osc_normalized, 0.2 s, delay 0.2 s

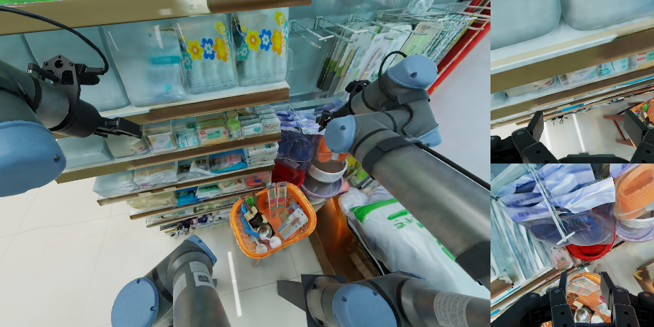R 540 -290 1141, 38 14 -92, -26 -93 -25, 39. L 380 347 1271, 48 0 -88, -1 -100 -1, 88. Camera 70 7 1602, 56 2 -83, 3 -100 -1

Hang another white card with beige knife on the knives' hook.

[-0.278, 0.032, -0.274, -0.056, 0.115, -0.168, 0.09, 0.000, 0.000, 0.000, 0.000, 0.000, 0.000, -1.00]
